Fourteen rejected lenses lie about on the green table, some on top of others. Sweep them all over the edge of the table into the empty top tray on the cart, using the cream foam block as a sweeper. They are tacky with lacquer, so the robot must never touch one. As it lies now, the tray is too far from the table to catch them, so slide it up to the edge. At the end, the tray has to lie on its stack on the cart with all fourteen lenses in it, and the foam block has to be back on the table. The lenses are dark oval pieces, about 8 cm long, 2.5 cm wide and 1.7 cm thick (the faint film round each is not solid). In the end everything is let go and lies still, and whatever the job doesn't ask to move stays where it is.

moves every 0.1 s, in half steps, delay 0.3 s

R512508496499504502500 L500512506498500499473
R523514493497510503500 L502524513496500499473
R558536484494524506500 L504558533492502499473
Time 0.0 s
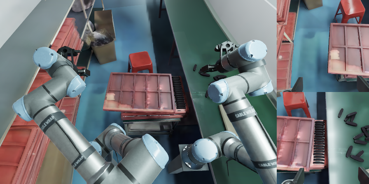C556 R606660387502589547600497502088 L421659381497588548600502503088

R589554473490536509500 L506590551487502500490
R627578463485552512500 L509628573483502501487
R653596454482562515500 L514658589479502499500
R672608448481570519500 L517678601475502500500
R684614444478574520500 L519690608473504499500
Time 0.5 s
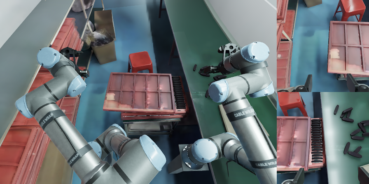C556 R612664385503590544600499494088 L421665384497589545600502502061

R689618441478578520500 L518696609473504499500
R691620440478578520500 L518700609473504499500
R692620438478578520500 L518700609473504499500
R692622438478578520500 L520702610473504499500
R692622438478580520500 L519702612473504499500
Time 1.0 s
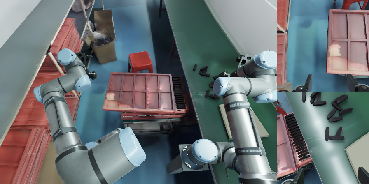C556 R637679378509594533591505459088 L423691399498594533600502500061

R692622438478580520500 L519700612473504499500
R694620439480580521500 L517698613473504499500
R694620439480580521500 L517700613473504499500
R687614441480576521500 L516692609473502499500
R677610444481572519500 L516684603475502500500
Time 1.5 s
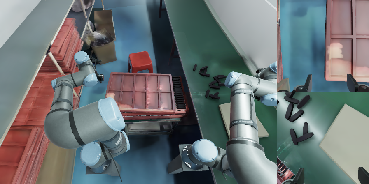C556 R666697369510598517567507426088 L425721415500598519600501498061

R656596451484564516500 L514660589477502501500
R635584457485556514500 L512638578481502500500
R604566468488542511500 L509604560485502499500
R578548476491532508500 L506578544489502501500
R550532483494520504500 L505550529494502500500
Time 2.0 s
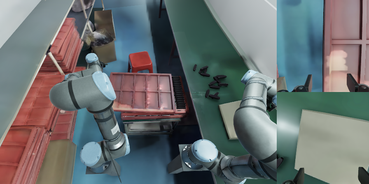C556 R693714361504600505533503406088 L428749431500600505600500497061

R528518491497512503500 L502528518
R515510494499506502500 L501514511
R508504496 L500506506
R504502499 L501502504
hold
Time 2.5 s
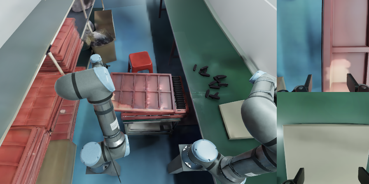C556 R704721358500600500518500402088 L429760437500600500600500496061

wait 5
R509510497 L500506500
R521518494 L500514500
R553546486 L501534498
R580568481 L501550498
R615598471 L503576497
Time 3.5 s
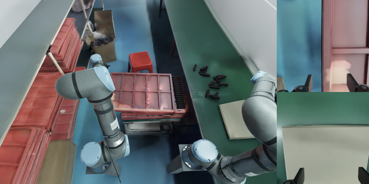C556 R705721357500600500517500401088 L429761438500600500600500495061

R639620464 L503594497
R646634463 L505606497
R644640462 L506614496
R608640467 L506608496
R576638475 L506602496
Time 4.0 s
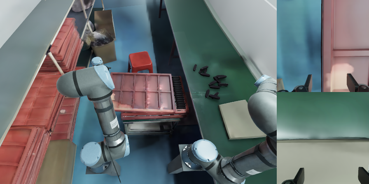C556 R718732355500600500517500401088 L429769438500600500600500495061

R538626481 L503582497
R511614487 L503564497
R497592491 L503542497500500500480
R490570492 L501528498500500500480
R491546495 L501516498500500500460
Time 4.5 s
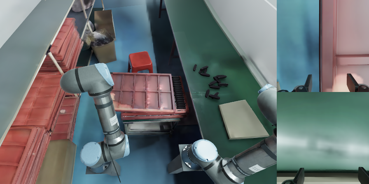C556 R733753350500600500517500401088 L430784438500600500600500495061

R492528497 L501510498500500500460
R494516498 L501506498500500500460
R496508499 L501504498500500500461
R498504499 L501504498500500500475
L501502498500500500479
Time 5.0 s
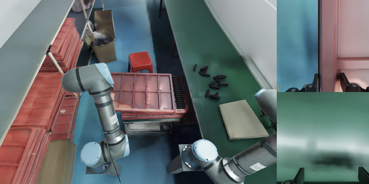C556 R733762349500600500517500401088 L430788438500600500600500495033

L501502498500500500479
L501502498500500500479
hold
R492498499 L509498497
R484498499 L518496498
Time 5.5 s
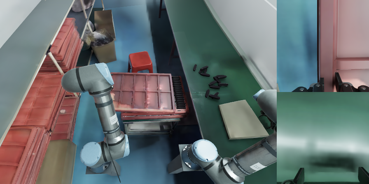C556 R733763349500600500517500401088 L430789438500600500600500495022

R459498497500502500500 L542492495
R437496493500506500500 L565490495500498500490
R408496490501508498500 L593486493
R386496489501512498500 L615484492500496500490
R371496488501512498500 L627488492500494500490
R361496487500514500500 L636490491500494500490
R356498487500516500500 L640492492500494500490
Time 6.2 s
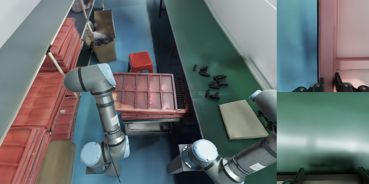C556 R725764349499600500515500401088 L437788437500600500600500496022

R353498491500516500500 L642494491
R353498492500516500500 L644494492500494500490
R351498496501516498500 L644494494
R353498499501518498500 L644494492500494500490
R351498503501518498500 L644496492500494500490
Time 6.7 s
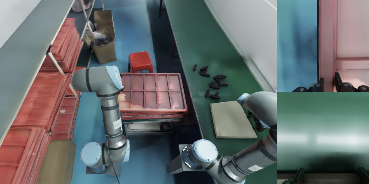C556 R704763347500600500508500400088 L457787435500600500600500498022

R355498504501518498500 L638496492500494500490
R356498506500518500500 L631498494
R369498506500516500500 L614498494
R384498507500514500500 L599498495500496500490
R409498507500510500500 L575498496
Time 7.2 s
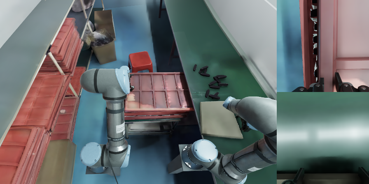C556 R682763347500600500499500400088 L478787434500600500600500501022

R430498506501508498500 L556498498
R456498504 L536496500
R474498502 L521496501
R487500500 L512496502
R496500501 L506498502
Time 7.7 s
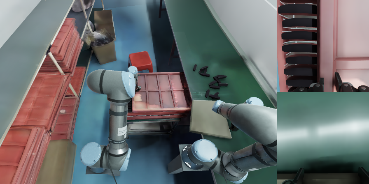C556 R666763348500600499492499400088 L492787433500600500600500503022

L504498501
hold
hold
hold
hold
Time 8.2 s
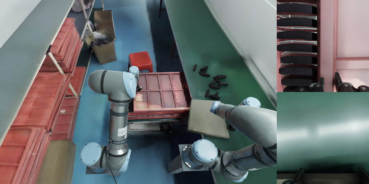C556 R663763348500600499491499400088 L494787433500600500600500503022

hold
R502486501
R503474499
R504442499
R508412503500496500500
R487406506491484495500
R467408510484470490500
R433428517474450483500
R406448523468434476500
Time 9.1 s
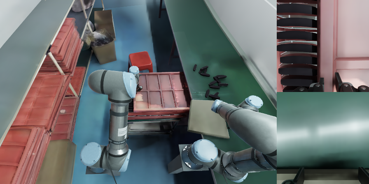C556 R664757349501600500491500400088 L494787433500600500600500503022

R385462527461422472500
R375474527458416469500
R368478527456412466500
R366482529455410466500
R365482530455410466500
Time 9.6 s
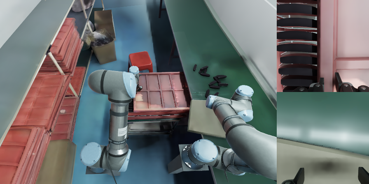C556 R653747351511599488517486402088 L494787433500600500600500503022

R365482530455410466500
R365480530455410466500
R364478534456408466500
R366482533455410464500
R366484533456410462500
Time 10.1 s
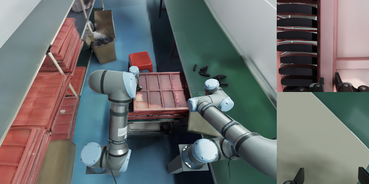C556 R633745356536590476553459426088 L494787433500600500600500503022

R372492529458418454500
R376500524460422449500
R387514517469432437500
R393526510474438426500
R407540507481446418500
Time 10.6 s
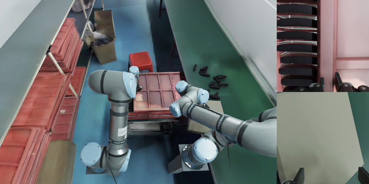C556 R615742360560577479568437463088 L494787433500600500600500503022

R419550502486452411500
R446564503492462406500
R470574502495470403500
R489568501498478417500
R502562501500486430500
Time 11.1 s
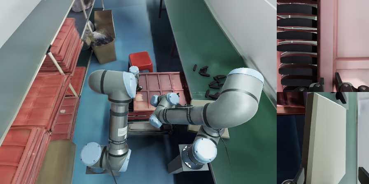C556 R598747363590544496544410496088 L494787433500600500600500503022

R504542499501490452500
R504528499501494471500
R504514501501498484500
R502508501501498492500
hold
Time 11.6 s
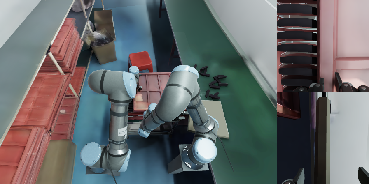C556 R596756363600505506505400500088 L494787433500600500600500503022

hold
hold
hold
hold
hold
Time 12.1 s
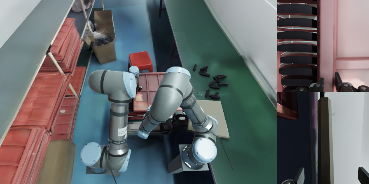C556 R596757363600500507500400500088 L494787433500600500600500503022

hold
R506500500500500500474
R513500500500500500474
R530502499500500500474
R547504499
R566506499499500502483
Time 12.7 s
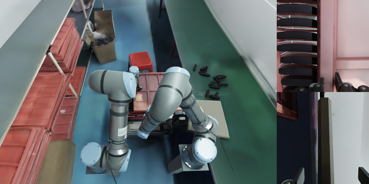C556 R596757363600500507500400500088 L494787433500600500600500503022

R579506497
R575506498
R564504498
R545502498500500500483
R530502499500500500483
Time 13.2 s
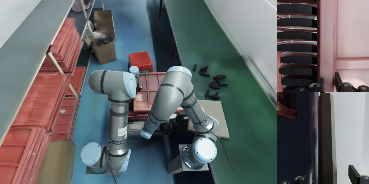C556 R603758363600500507500400500061 L494787433500600500600500503022

R517500499500500500460
R511500499500500500460
R506500500500500500460
R504500499500500500460
R504500499500500500463
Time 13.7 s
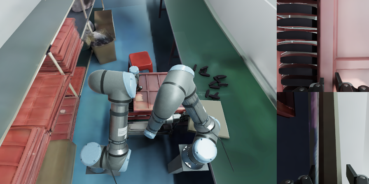C556 R610759363600500508500400500055 L494787433500600500600500503022

R502500501500500500475
R500500500500500500475
R500500500500500500475
hold
R500472500500500506490
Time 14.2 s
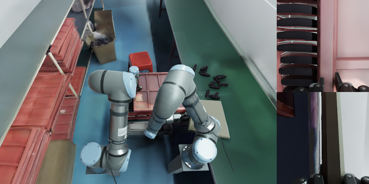C556 R611759363600500508500400500025 L494787433500600500600500503022

R500446500502500513490
R502392501502502526490
R506348502502502537490
R515324507505502548490
R523312512507504555490
R542314525509506566490
R558318534510508575490
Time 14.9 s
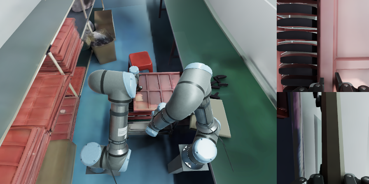C556 R610748363599509507509400499025 L494787433500600500600500503022

R581324548514514585490
R601326557516518590473
R620338564522526592472
R632348572528532592472
R645368576534544587474
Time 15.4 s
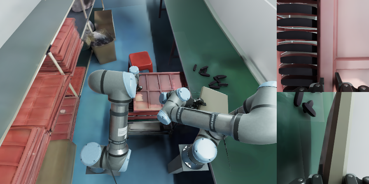C556 R616721368590543504543410494028 L494787433500600500600500503022

R653386579538552582475
R660408577539558579475
R664426572538562576490
R647466558533556564490
R628500545530550556490
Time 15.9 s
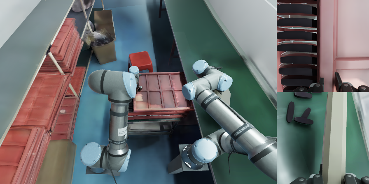C556 R635701378560580497576442472026 L494787433500600500600500503022

R593544531521534539490
R561580520514522526490
R534586512508512513490
R517584506504506508490
R508560503
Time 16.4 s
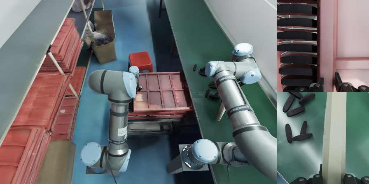C556 R655697386531595498578474443026 L494787433500600500600500503022

R504538501
R500522500
R500512500
R500506500
hold
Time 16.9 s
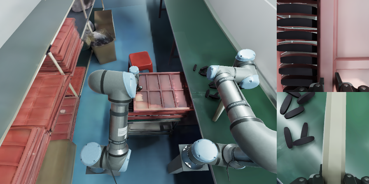C556 R658707387526596500577479439025 L494787433500600500600500503022

hold
hold
R500496500
R500496500
R500496500
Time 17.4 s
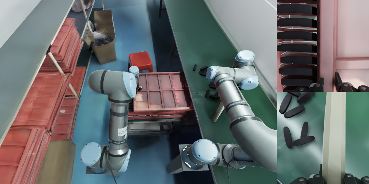C556 R658709387526597500577479439025 L494787433500600500600500503022

R499496502
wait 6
R491502508
R483506518500496500490
R461510542499492502490
R441516562497486501490
R419518583497480501490
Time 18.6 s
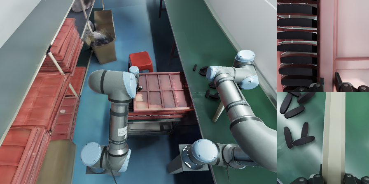C556 R658708387526597500577479439025 L494787433500600500600500503022

R403518594497476501490
R393514599497470501490
R386510601497466501490
R382506599497462501490
R379504596499460502490
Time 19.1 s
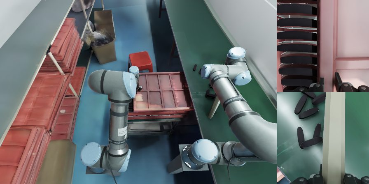C556 R649710397526597501581479446025 L494787433500600500600500503022

R378504594500456500490
R374502591500454500490
R373502588500452500490
R372502586500448500490
R373502584500446500490
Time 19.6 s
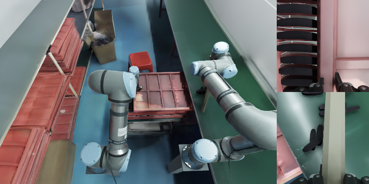C556 R632711411525597506590479463025 L494787433500600500600500503022

R371504581498444499490
R372504579498444499490
R370504579498446499490
R383504572500458500490
R395504568500472500490
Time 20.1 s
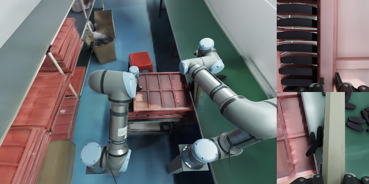C556 R613711424523597512597479488025 L494787433500600500600500503022

R426504549499484502490
R451504532499492502490
R473504518
R487504508
R494502504
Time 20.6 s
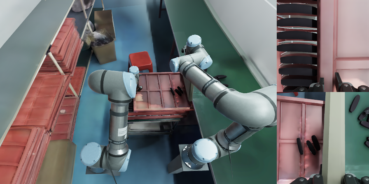C556 R597711435520597517597479507025 L494787433500600500600500503022

R497502501
hold
hold
hold
hold
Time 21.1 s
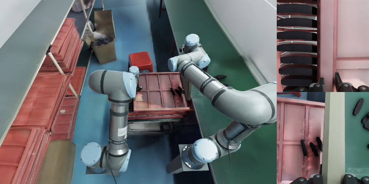C556 R594711436519597516598479508025 L494787433500600500600500503022

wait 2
R500478500 L496500501
R500456500 L489500501
R512414502 L475500500
R526376505 L460500499
R575388510500498500490 L450498498
R621408516500496500490 L444496498
R666440520 L449496500
R697464524500494500490 L458496500
R715482526 L472498501
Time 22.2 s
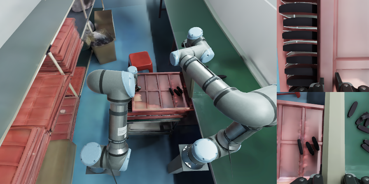C556 R597700437519597516597479509025 L490787433500600499600500503022

R725492527500494500490 L483498501
R729496529503494499490 L491498501
R733498528503494499490 L496498501
R733498528503494499490 L497496501
R735498529500494500490
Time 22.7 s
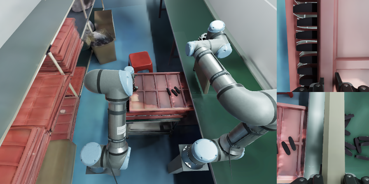C556 R626694441519597516597479512025 L484787433500600499600500503022

R735498529
R735498529500494500490
R733500528
R734500526500494500490
R716512524
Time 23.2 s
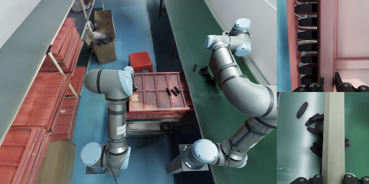C556 R660694445518597517597479515025 L484787433500600499600500503022

R697526522500494500490
R649556514
R608584511
R555596500
R515602488
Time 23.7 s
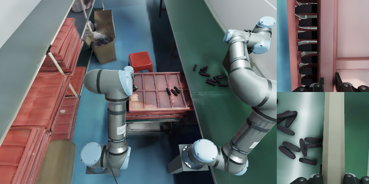C556 R693695450518597518596479518025 L484787433500600500600500503022

R467582468500502500490
R429562448
R398534434500504500490
R378514425503506499490
R366506423
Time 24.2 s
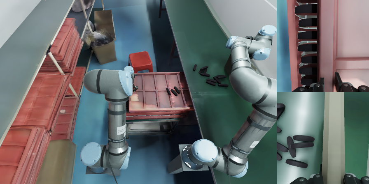C556 R701708449517597518596479519025 L484787433500600500600500503022

R359500423
R354500425500506500490
R353498429
R348498436
R346498444500504500490
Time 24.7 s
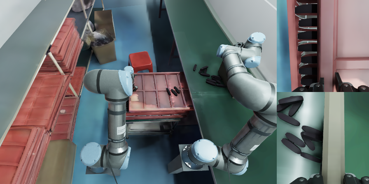C556 R683711439518597518596479516025 L484787433500600500600500503022

R343498453
R341498459501504498490
R339498469
R338498475500504500490
R336498485
